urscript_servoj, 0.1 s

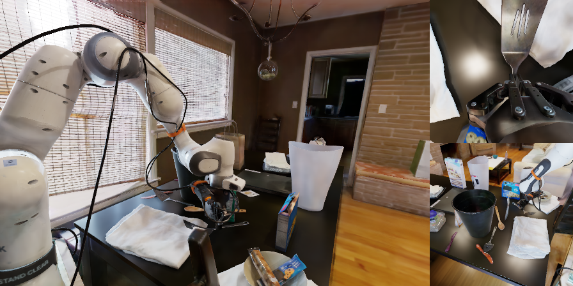R joints 2 24 -13 -126 11 148 3, 542 -111 56, -2 1 -100, 37 93 0, 10. Camera 6 -610 534, 69 69 -20, 71 -70 3
servoj([0.0309, 0.4276, -0.2288, -2.1907, 0.1894, 2.5893, 0.0453])
rq_move(226)

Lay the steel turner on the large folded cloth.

servoj([0.2162, 0.2307, -0.2892, -2.4768, 0.1693, 2.6964, 0.4634])
rq_move(254)
